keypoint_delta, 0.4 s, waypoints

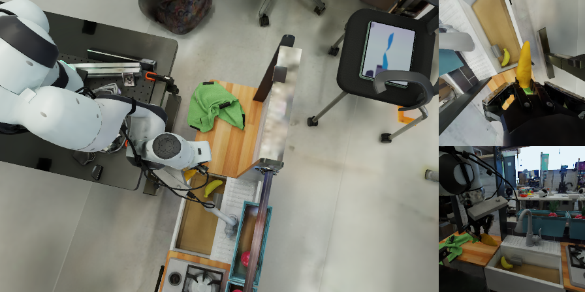R -87 1101 149, 14 99 0, -82 12 57, 27. Camera 1227, 0 98 19, 100 0 0

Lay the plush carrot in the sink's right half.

R454518339473504528511497483
